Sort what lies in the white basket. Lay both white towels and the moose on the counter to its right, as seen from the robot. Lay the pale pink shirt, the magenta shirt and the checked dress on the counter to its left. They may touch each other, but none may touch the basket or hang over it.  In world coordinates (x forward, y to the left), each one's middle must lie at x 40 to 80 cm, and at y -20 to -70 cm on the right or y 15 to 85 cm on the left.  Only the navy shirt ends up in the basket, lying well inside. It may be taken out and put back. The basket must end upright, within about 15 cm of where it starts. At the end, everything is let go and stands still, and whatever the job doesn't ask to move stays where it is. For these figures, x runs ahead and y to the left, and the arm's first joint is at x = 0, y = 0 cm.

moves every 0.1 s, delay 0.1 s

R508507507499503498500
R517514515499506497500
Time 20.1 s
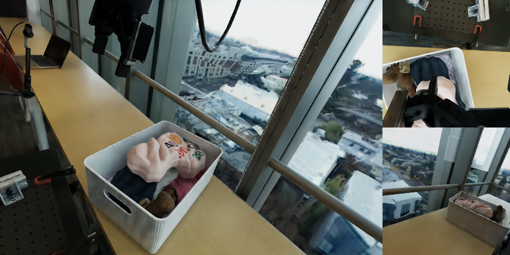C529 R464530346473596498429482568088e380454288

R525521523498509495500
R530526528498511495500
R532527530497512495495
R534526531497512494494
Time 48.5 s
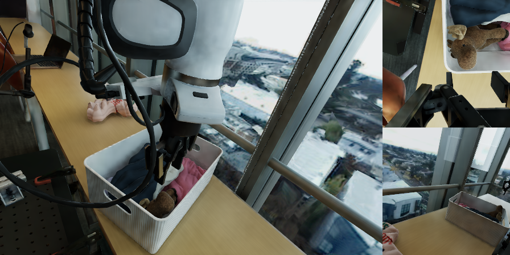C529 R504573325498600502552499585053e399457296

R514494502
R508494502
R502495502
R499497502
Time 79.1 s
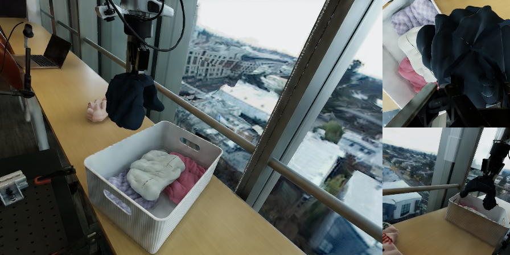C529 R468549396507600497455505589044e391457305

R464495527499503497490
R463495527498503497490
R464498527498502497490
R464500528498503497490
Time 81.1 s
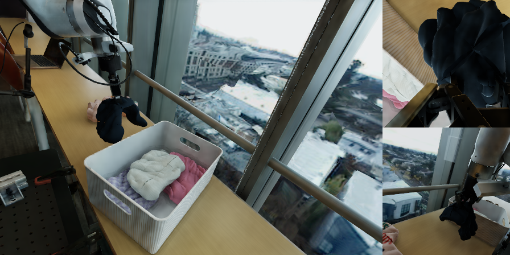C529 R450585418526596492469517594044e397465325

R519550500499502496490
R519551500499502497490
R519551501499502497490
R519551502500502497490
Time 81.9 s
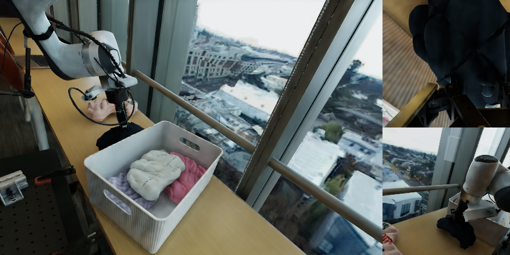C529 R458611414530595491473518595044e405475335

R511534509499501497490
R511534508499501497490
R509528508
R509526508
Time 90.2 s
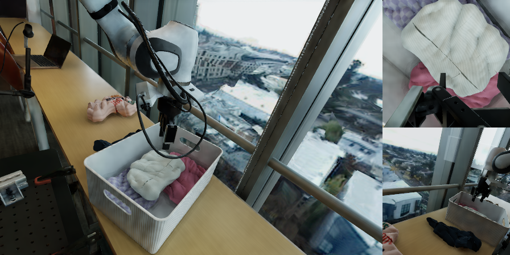C529 R497593380500600500473500596067e415469317

R498498499
R498498499
R498498499
R498498499
R498498499
R498498499
R498498499
R498498499
R498498499
R498498499
R498499499
R498500499
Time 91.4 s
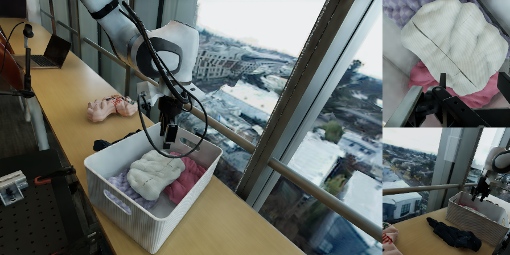C529 R498593381500600500473500596067e416469317

R498501499
R498501499
R498501499
hold
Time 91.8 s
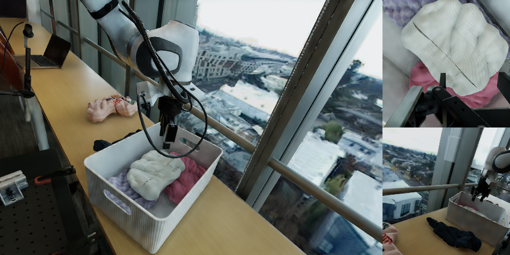C529 R497593380500600500473500596067e415469316

hold
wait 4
R499512499
R497524497500502500500
R495535496500503500500
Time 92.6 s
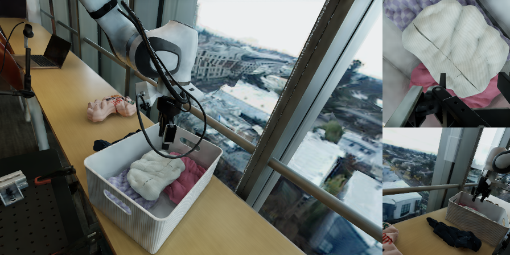C529 R496594380500600499473500596067e415469316

R496543496500504500500
R498548497500505500500
R500548498500505499500
R503537500500504499500
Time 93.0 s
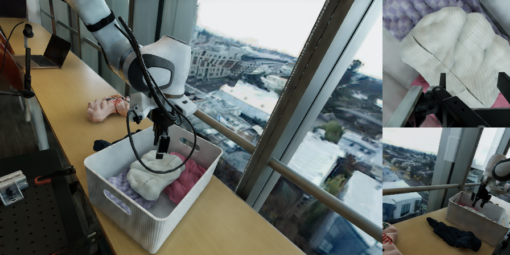C529 R493603378499600499475500597067e417471318

R504533502500503499500
R506529504
R506527504
R506524504
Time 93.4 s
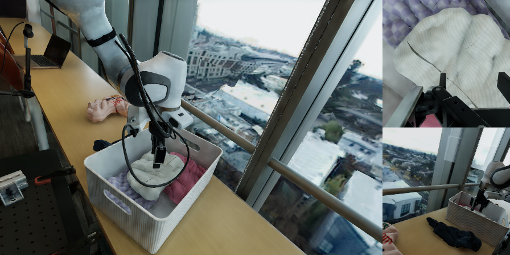C529 R493612377499600500476500597067e420474320

R506523504
R507520504
R507519504
R507518504
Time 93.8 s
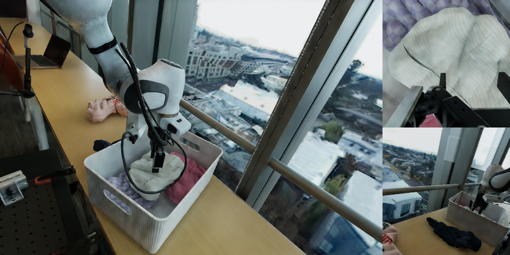C529 R493616377499600500476500597067e422476321

R507518505
R507518505
R507516505
R508513505
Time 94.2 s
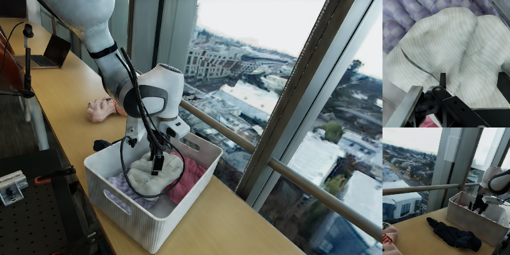C529 R492619377499600500477500597067e423477322

R508510505
R508510505500502499460
R508509505500502499460
R507510504500502499460
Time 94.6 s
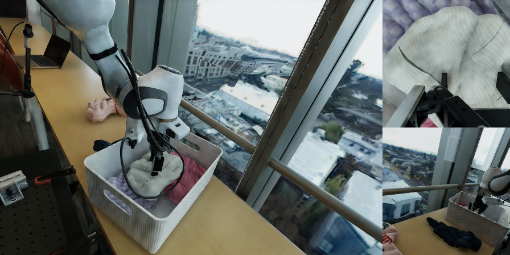C529 R493620377499600500477500597060e423477322

R506509504500502500460
R505508503500501500460
R505504503500500500461
R503502502500500500462
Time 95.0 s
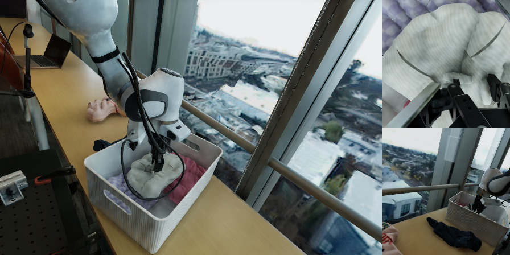C529 R494622377499600500478500598038e424479323

R501501501500500500462
R500501501500500500462
hold
hold
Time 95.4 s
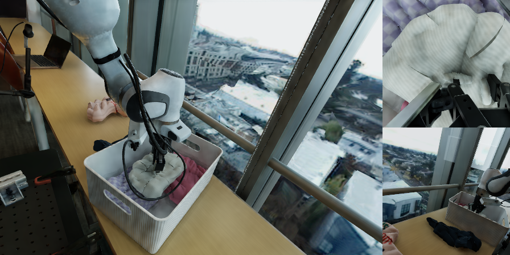C529 R494622378500600500478500598038e425479324

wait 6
R499477500
R499455499
R498432498
R496413496
R494427493
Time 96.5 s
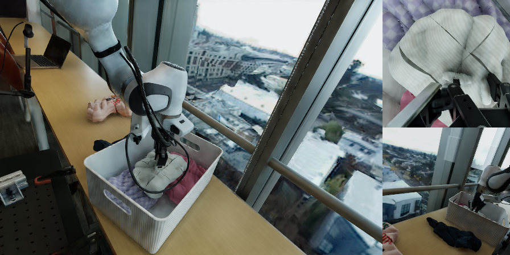C529 R496615379500600500478500598038e423477322

R491424492
R490424490
R490418490
R491411491
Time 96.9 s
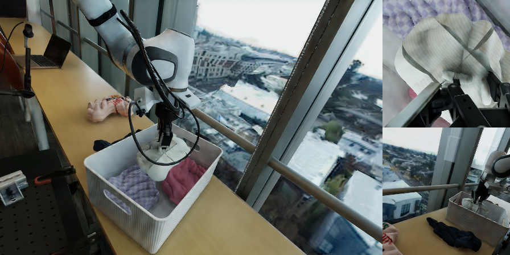C529 R496595380501600500478500598038e415469317

R491431491
R491454491
R491477491
R492490491
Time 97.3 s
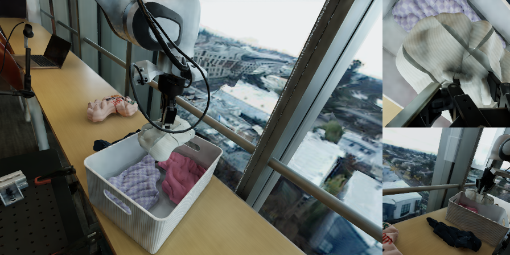C529 R496577380501600501479500598038e408464312

R493494491
R494493492
R495493494
R496493495
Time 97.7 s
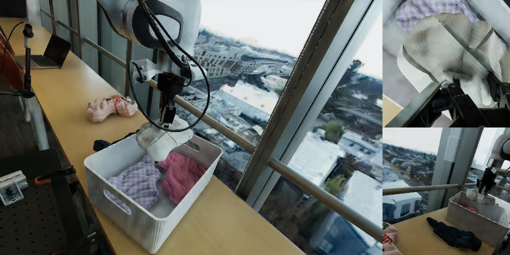C529 R495577379500600500479500598038e408463312

R497495496
R498498497
hold
hold
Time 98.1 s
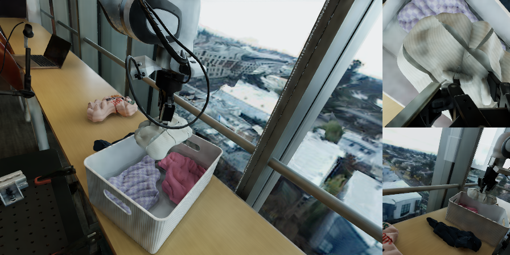C529 R494575378500600500479500598038e406463311

R501502501
R502501501
R503501501
R503501501
R502501502
R502501502
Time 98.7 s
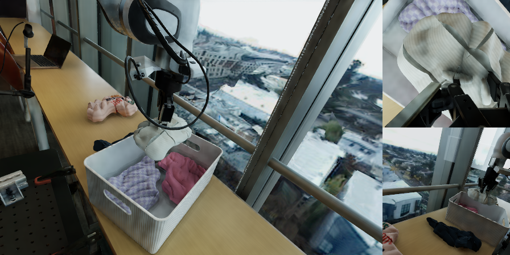C529 R494575377499600500478500598038e406462310

R502501502
R502501502
R502501502
R502501502
R502501502
R501501502
R501501502
R501501502
hold
R509499491501500498490
R518497481502500497490
R526495471502500496490
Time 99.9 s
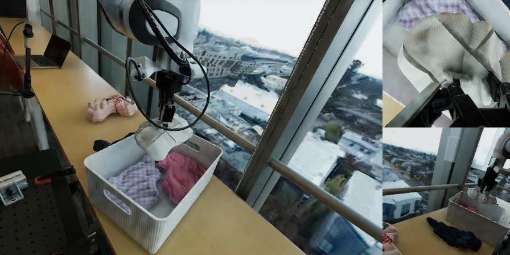C529 R495575377501600501478499598038e407462310

R529494463502500495490
R529493460503500495490
R527493460503500494490
R525492460503500494490
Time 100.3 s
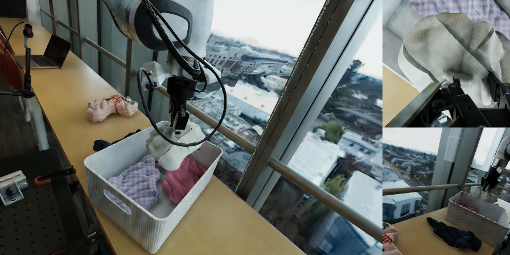C529 R506574368505600503479498598038e408462308

R523491460504500494490
R522490460504500493490
R522490460504500493490
R521491459504500492490
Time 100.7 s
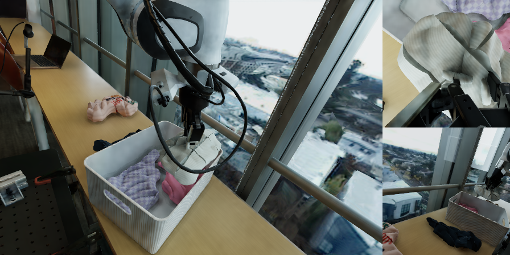C529 R516573357512599507479496598038e409462305

R521492460504500492490
R521494460504500491490
R521495460504500491490
R521496460505500490490
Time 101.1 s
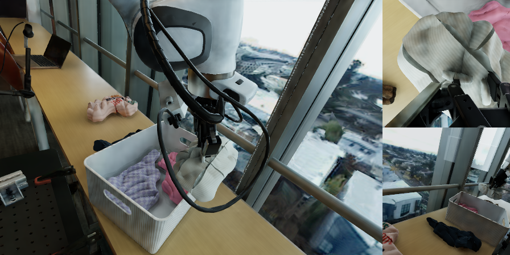C529 R525572345520597511479493598038e410462302

R521497461505500490490
R521499461505500489490
R521500461505500488490
R522503462505500488490
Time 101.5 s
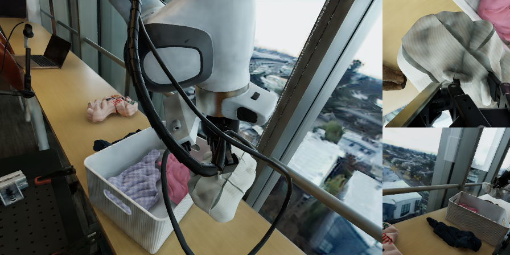C529 R534572334531594516479490597038e411462299

R523507462504500488490
R522512464503500490490
R522517466502499492490
R519524468500499496490
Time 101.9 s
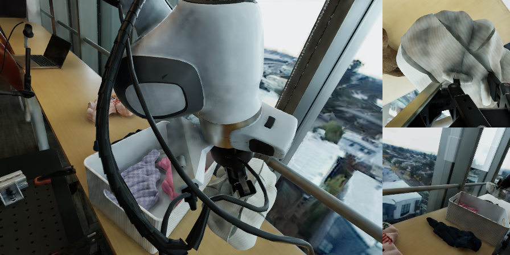C529 R541573321541589521479487597038e414463297

R518528470498498499490
R515533475496498504490
R514537480495498507490
R509542486493497512490
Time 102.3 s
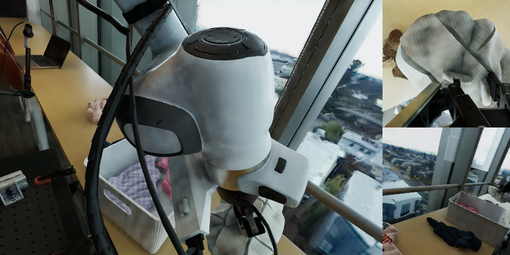C529 R545582311541589519479489597038e420467296

R504545487491497516490
R501546489490498518490
R500545491489499519490
R500546493489499519490
